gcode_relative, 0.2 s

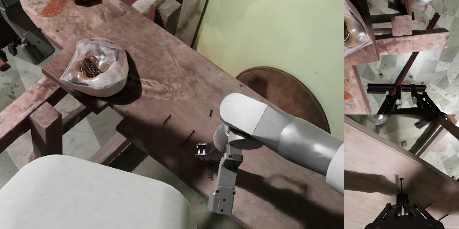R 432 -144 11, 16 3 -99, -20 98 0, 3. L 480 326 111, 0 -1 -100, -90 43 0, 18. Camera -5 -7 876, 52 -3 -86, 24 -96 17

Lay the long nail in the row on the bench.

T1 G91 G1 X0.2 Y-0.4 Z8.4 A0.0 B0.0 C0.0 S0.0
T2 G91 G1 X0.0 Y0.0 Z0.0 A0.0 B0.0 C0.0 S18.4
